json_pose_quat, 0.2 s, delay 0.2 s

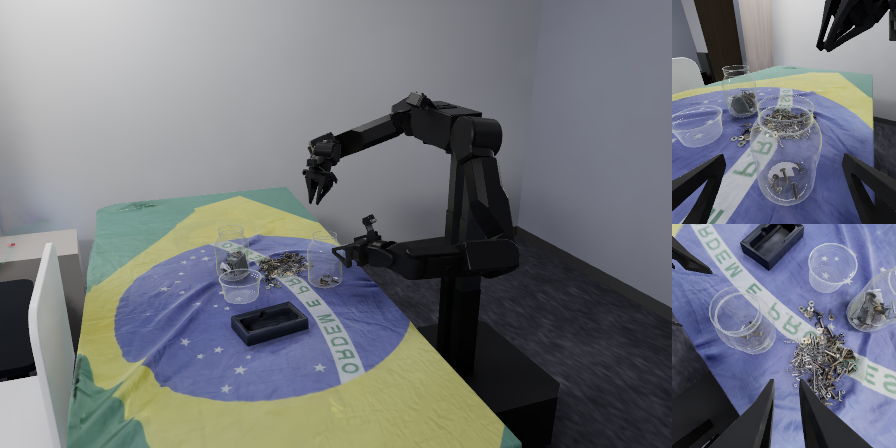R 446 0 227, 40 47 -79, 77 -64 0, 20. L 414 203 147, 50 -86 -9, -86 -50 1, 99. Camera 985 1688 796, -32 -88 -34, -94 34 0
{"right": {"position": [0.446, 0.000, 0.227], "rotation": [0.136, -0.857, -0.401, -0.295], "gripper": 0.020}, "left": {"position": [0.414, 0.203, 0.147], "rotation": [0.339, 0.640, -0.366, 0.584], "gripper": 0.099}}

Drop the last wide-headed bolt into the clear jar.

{"right": {"position": [0.446, -0.001, 0.227], "rotation": [0.137, -0.857, -0.400, -0.294], "gripper": 0.022}, "left": {"position": [0.412, 0.203, 0.148], "rotation": [0.341, 0.638, -0.365, 0.586], "gripper": 0.100}}
